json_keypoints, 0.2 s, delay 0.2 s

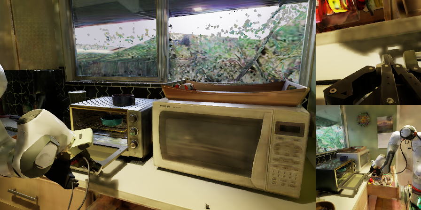R 545 -82 44, 61 -5 -79, 10 99 2, 1. Camera 52 -625 438, 85 49 -19, 50 -87 -1
{"arm": {"points": [471.5, -76.1, 138.7, 544.0, -91.8, 43.8, 546.1, -71.3, 44.3]}}

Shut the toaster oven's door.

{"arm": {"points": [485.0, -73.7, 174.0, 556.6, -93.3, 79.1, 559.3, -73.4, 79.2]}}
